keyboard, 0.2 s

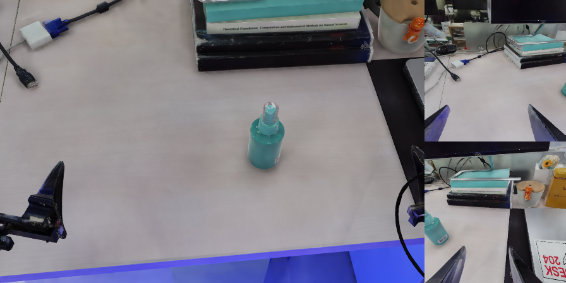R 266 490 307, -28 26 92, 96 7 27, 49. L -219 475 283, 22 17 96, 98 -5 -21, 88. Camera 617, 0 83 55, 100 0 0

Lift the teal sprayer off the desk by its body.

R> a12 r2 w4 k1 q5 l1 x1 L> d27 f7 w6 e5 j1
